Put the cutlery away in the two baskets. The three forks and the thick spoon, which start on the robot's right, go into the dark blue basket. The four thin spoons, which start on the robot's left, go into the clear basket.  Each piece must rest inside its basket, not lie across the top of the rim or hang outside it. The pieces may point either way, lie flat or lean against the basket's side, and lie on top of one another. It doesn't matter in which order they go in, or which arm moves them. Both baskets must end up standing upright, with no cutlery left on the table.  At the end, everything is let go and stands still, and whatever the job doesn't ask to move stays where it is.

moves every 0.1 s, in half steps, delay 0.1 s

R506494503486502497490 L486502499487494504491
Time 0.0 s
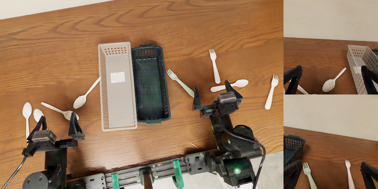C579 R557644288486511598597484516093 L438641263491509599599491510093

R513490505471506492490 L474504499472490509491
R518478512463508491485 L463496501463486513486
R517462516467508492490 L459474502466488518491
R516464523465508493485 L455474503466488518486
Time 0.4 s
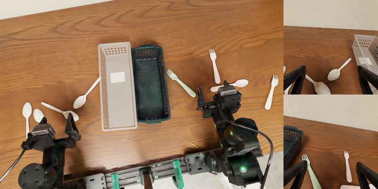C579 R559645288489527596597484516078 L435646263487526596599493515080

R515468527465506493489 L452478505466488518490
R518472534464506495485 L452480507464492517486
R517476538464506495490 L447480508464492515490
R514482543464506495485 L445482512462494515486
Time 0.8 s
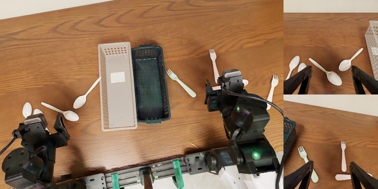C579 R562643292496554584597483515056 L427647263479550584597503523060

R514486545466504497489 L445484512463496513490
R519492549466506497488 L440488513461498511485
R521494551465506499493 L438492512461498511489
R520502555465506499500 L437496512462500509494
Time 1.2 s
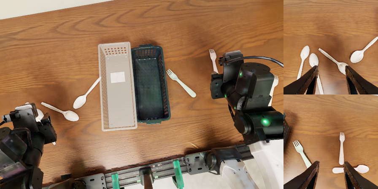C579 R565644299501574568598485515038 L419649263476570567596509525041

R521506557465506501500 L435498512462502507500
R523514558465506501500 L431502511463502503500
R525522558465506501500 L431506511463504501500
R526532554465506503500 L429510509464506499500
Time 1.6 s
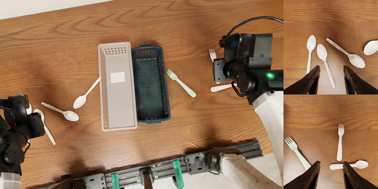C579 R569648307504588547598488514037 L410654263478586545596512523038

R528538554462506505500 L427516506464506497500
R529544549466506506500 L426524502463508493500
R530550547470504506500 L427528500463508491500
R528554536473504505500 L429534496471508492500
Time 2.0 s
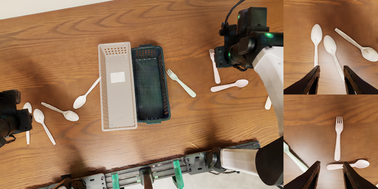C579 R573656314505596527599492512037 L402659262485595526597509521038

R526556534476504506500 L432538493477510493500
R518538524487502504500 L453522493486508497500
R515534517489502504500 L460522496489508496500
R513530517489500504500 L463520501491508496500
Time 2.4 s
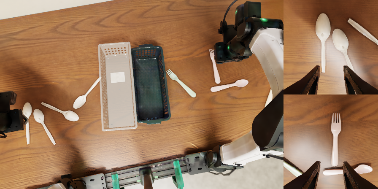C579 R577666319504599512599495510037 L393668260494599510598504518038

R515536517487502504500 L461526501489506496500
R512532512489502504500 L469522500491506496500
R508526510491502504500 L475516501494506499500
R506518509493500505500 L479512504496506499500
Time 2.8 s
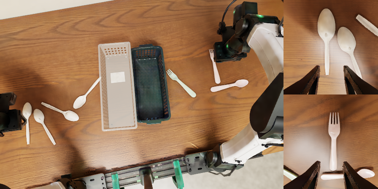C579 R579671320503600506600497509037 L390672259498600504599501517038

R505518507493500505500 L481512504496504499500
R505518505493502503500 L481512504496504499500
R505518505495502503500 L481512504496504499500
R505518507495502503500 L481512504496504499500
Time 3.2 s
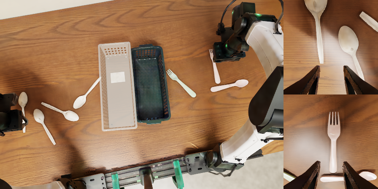C579 R579674321502600502600498509037 L389675259501600502599499516038

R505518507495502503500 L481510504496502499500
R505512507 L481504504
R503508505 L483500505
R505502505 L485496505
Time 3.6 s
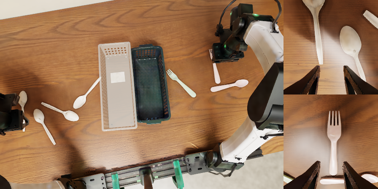C579 R579677321502600500600498509037 L389678259503600499599497515038

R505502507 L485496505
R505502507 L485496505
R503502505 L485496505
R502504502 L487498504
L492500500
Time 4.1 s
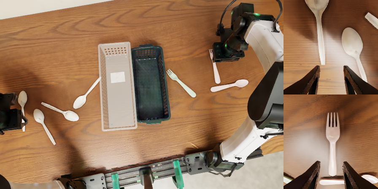C579 R580677321501600500600499508037 L387677259502600499599498515038

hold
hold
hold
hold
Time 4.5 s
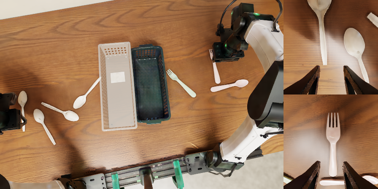C579 R580677322501600499600499508037 L387678259501600499599499515038

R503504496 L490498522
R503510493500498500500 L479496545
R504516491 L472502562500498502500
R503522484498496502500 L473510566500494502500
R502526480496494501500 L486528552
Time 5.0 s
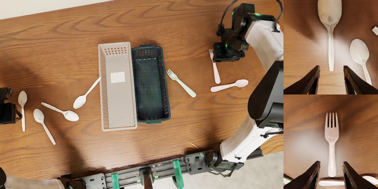C579 R580678321501600500600500508037 L381677265501600499599499515038

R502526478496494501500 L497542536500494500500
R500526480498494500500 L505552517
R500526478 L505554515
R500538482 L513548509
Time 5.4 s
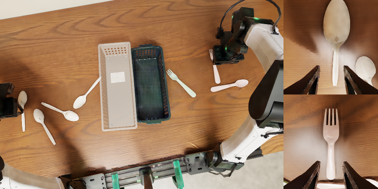C579 R581681320500600499600500510037 L379684270501600499599499516038

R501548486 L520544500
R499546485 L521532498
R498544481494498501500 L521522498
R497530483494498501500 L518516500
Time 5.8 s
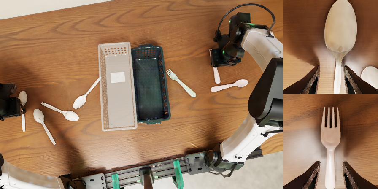C579 R581686320500600500599500510037 L378688271501600499599499517038

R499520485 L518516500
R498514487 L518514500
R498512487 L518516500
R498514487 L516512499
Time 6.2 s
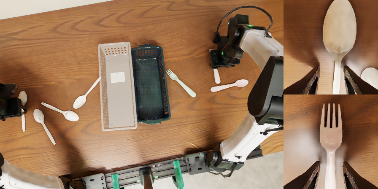C579 R581688319500600499599500510037 L379689271501600499599499517038

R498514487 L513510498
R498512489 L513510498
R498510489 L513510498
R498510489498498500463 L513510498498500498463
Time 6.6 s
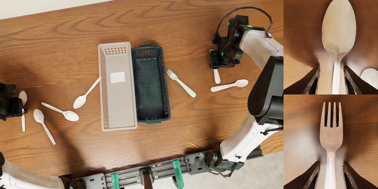C579 R581689319500600499599500511037 L379689271500600498599500517038

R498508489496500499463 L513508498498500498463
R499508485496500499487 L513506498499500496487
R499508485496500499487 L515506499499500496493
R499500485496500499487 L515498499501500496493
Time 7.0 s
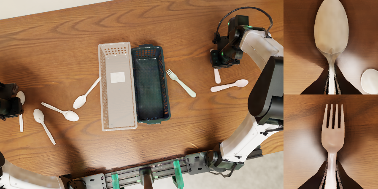C579 R581689320500600501599500511014 L379689271499600498599501517009

R499494485 L515492499499500496493
R498466487 L515464499
R498440489 L512438500
R500412500 L502412511
R504390523511500498490 L488390522513500507493
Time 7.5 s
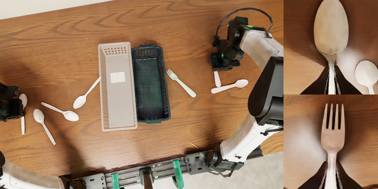C579 R580688315499600494599502511014 L382688268504600493598498517009

R505400538519500496490 L482404527517500509493
R505424538521500496490 L485430526515500509493
R503448525515500497490 L493456517511500506493
R502458521513500496490 L495464513509500504493
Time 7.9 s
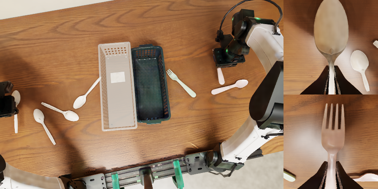C579 R580680316499600493599502511014 L381679269502600494599499517009

R504458523513500496490 L495466513509500504493
R504458523513500496490 L495466513509500504493
R502460519513500498490 L495466513509500504493
R502472513509500498490 L496474511507500503493
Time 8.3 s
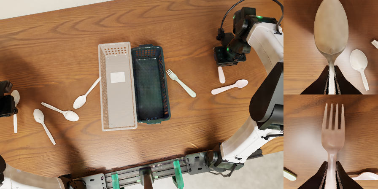C579 R581677317499600496599501511014 L380677270502600496599499517009

R501486506 L498486508
hold
R500504498
R498504500
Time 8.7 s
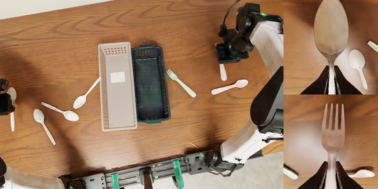C579 R581674319500600499599500511014 L380674271500600498599500517009

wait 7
R483498493 L510502500
R464494487 L520500504
R439486478 L536496505
R423478469 L546492503
R423474467 L551492500
R425476465500506500490 L551492498
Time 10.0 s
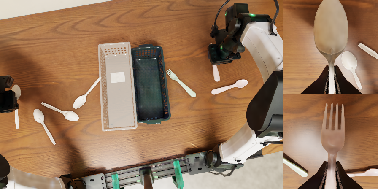C579 R571672317500600499599500513014 L385673274500600499599500516009

R424480461498508500490 L554494496498498498493
R428482462498508500490 L554496496
R426482463498508500490 L554494496
R426480461498508500490 L556494497
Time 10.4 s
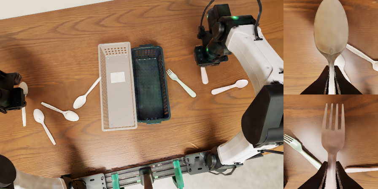C579 R558668313500600500599500513014 L393671276500600499599500515009

R430482462498508500490 L554496494498498498493
R428482462498508500490 L556496495
R428482463498508500490 L556496495
R429482466500508500490 L554496496
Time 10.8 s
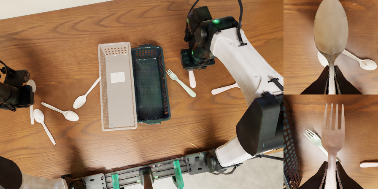C579 R545665308500600498599500513014 L401669278500600500599500514009

R426480471502508500490 L554498494496498497493
R423476475504510501490 L554498494
R425474477504508501490 L552498494
R425480477504510501490 L552496494
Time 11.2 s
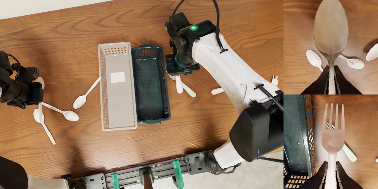C579 R532663303500600497599500513014 L410667280500600500599500513009

R423486477504510501490 L552496494
R425492477502508500490 L550498493496498499493
R431514478500508498490 L550498493
R437538480496508497490 L548498493
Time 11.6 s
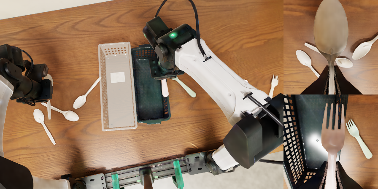C579 R521659299499600500599501512014 L417666281500600500599500513009

R453570481495508495490 L548498493
R462586486497508495490 L548496495
R483598482493508495490 L548494495
R498608479491506492490 L547494497
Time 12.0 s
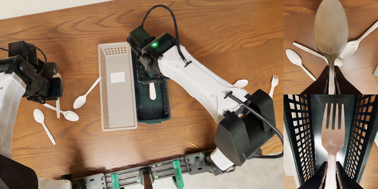C579 R510666298497600502599503510014 L427665282500600498599500512009

R506604481491504492490 L547492501500498500493
R508596479491502492490 L546490505
R510578480491500492490 L546486507
R512566480491500492490 L545486511
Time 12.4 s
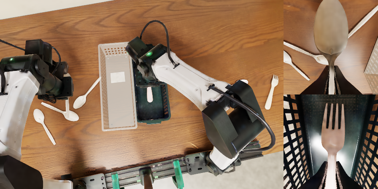C579 R509679298497600502600503508014 L435664283501600497599500511009

R510550482493500493514 L545486511
R510540482493500493511 L545488511
R510532482493500493508 L545492511
R509528483493500493500 L545494511
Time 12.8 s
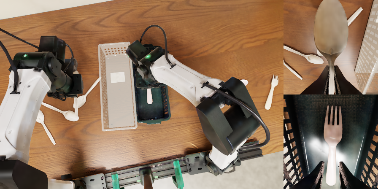C579 R509683297498600501600502508025 L444662285500600498599500510009

R509512483493500493500 L545500509498498500493
R509498483493500493500 L545504509
R507470487495500495500 L545510511
R499442496 L545514509
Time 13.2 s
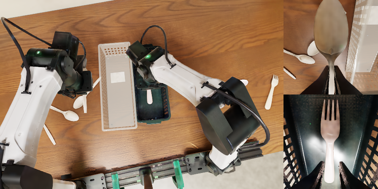C579 R510682296500600498600500508025 L452659287501600500600499510009

R493422503504510501500 L543514508
R490406508507520503500 L543514508
R496406509509528504500 L545514511496498501493
R503412507507532503500 L545516511
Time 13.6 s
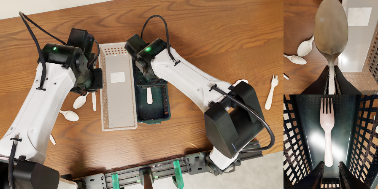C579 R511671295502600496600498503025 L460658289501600500600499509009

R526436505506532503507 L545522509
R544454506506532503507 L545526509495498503493
R558472505504532501508 L547538509495498503493
R567488499502530500505 L547548511
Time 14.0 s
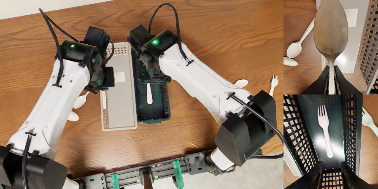C579 R513661296500600499599500489032 L469659290501600500600499508009

R571502491498528498500 L539566510495496503493
R571504491498528498500 L534580513
R569504493498528498500 L521594506495498503493
R568502495500526500500 L508608491491498504493
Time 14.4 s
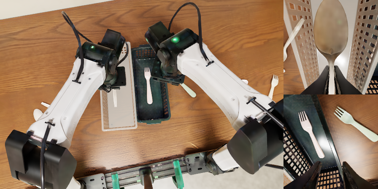C579 R523660296500600498597499476035 L476665293502600501600498508009

R568504497500526500500 L497608483489498506493
R566506497500526500500 L492602480489498506493
R564510494500526500500 L491582482491500506493
R564512494500526500500 L489570482491500504493
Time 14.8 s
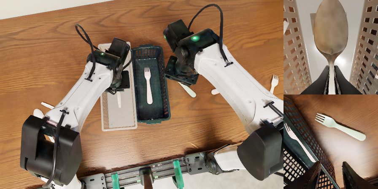C579 R534660296500600498592499461035 L479679294502600501600498509009

R565514492500526500500 L489554484491500504514
R562514494500524500500 L489544484491500504512
R563514492500524500500 L491538484491500504509
R563516492500524500500 L491534484493500505500
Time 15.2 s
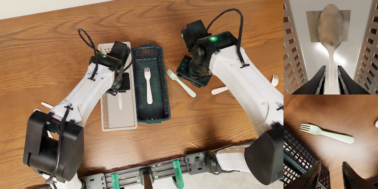C579 R544661296500600498586499449035 L479682293501600501600499509020

R563516492500524500500 L491518486493500505500
R561516491498524500500 L491502486493500505500
R561516490498524500500 L491474486493500505500
R561516490500526500500 L493448495
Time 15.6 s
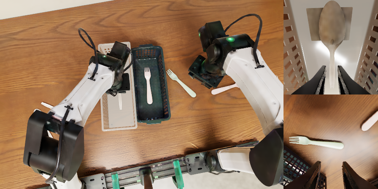C579 R554663296500600498579499439035 L478682292500600498600500509020

R561516490500526500500 L497426507
R561516491500524500500 L496412511506500499500
R561516490498524500500 L480410510509500498500
R561516490498524500500 L465414512509500498500
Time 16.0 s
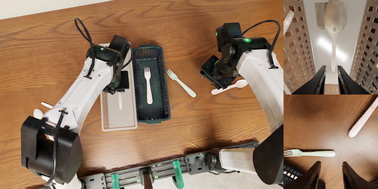C579 R564665296500600499570500428035 L478672291499600495600501509020

R561518490498524502500 L444436507506508499513
R559520489498522502500 L421456509506516499513
R558522487498522502500 L407476506504524501510
R556524486496522501500 L406488500502530500500
